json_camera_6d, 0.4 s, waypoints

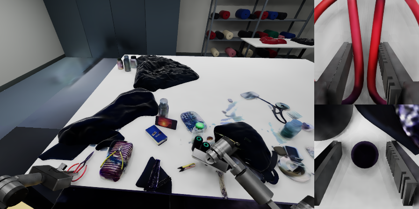R 289 339 789, 24 46 86, 85 33 -42, 36. L -443 366 725, 21 34 92, 93 22 -29, 20. Base. Camera 763, 0 -79 -61
{"right": {"position": [0.289, 0.339, 0.789], "rotation": [0.468, -0.829, 0.307, 0.849, 0.325, -0.416], "gripper": 0.036}, "left": {"position": [-0.443, 0.366, 0.725], "rotation": [0.304, -0.913, 0.274, 0.930, 0.222, -0.293], "gripper": 0.020}, "base": [0.000, 0.000, 0.000]}

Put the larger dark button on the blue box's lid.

{"right": {"position": [0.288, 0.339, 0.789], "rotation": [0.468, -0.829, 0.307, 0.850, 0.326, -0.414], "gripper": 0.032}, "left": {"position": [-0.443, 0.367, 0.725], "rotation": [0.304, -0.912, 0.275, 0.930, 0.221, -0.294], "gripper": 0.000}, "base": [0.000, 0.000, -0.002]}
